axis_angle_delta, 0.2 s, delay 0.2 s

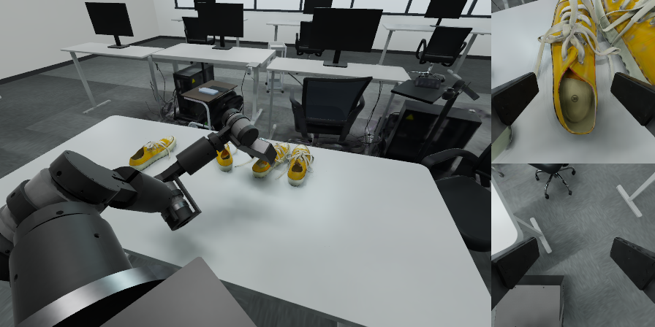R 570 -385 126, 50 0 -87, 0 -100 0, 86. L 663 570 64, 57 11 -81, 19 -98 0, 86. Base. Head 49 38. Camera 121 58 610, 53 60 -61, 75 -66 0

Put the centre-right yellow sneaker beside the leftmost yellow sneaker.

right rotation: 0.69 0.52 -0.50 0.1
left position: 0.2 0.1 -3.7; rotation: 0.10 0.98 -0.15 0.3; gripper: 4.6
